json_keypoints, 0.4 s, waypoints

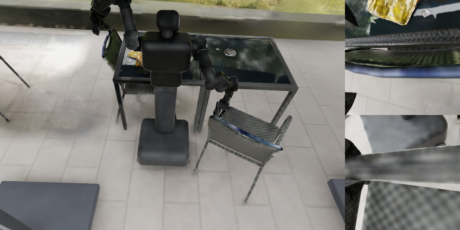R -184 -422 -100, -15 26 -95, -44 -88 -17, 28. L 404 541 221, 32 -14 -94, -2 99 -15, 94. Camera -1376 -23 1299, 64 -2 -76, 1 -100 4
{"right": {"points": [-165.6, -453.5, 14.6, -173.5, -401.3, -95.8, -194.7, -443.6, -103.9]}, "left": {"points": [365.5, 557.3, 333.1, 402.6, 597.6, 212.0, 405.3, 484.5, 229.3]}}

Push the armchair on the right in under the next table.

{"right": {"points": [-188.7, -395.6, 15.5, -204.9, -343.6, -93.6, -221.1, -383.4, -101.4]}, "left": {"points": [365.4, 557.2, 333.1, 402.7, 597.4, 212.0, 405.4, 484.4, 229.3]}}
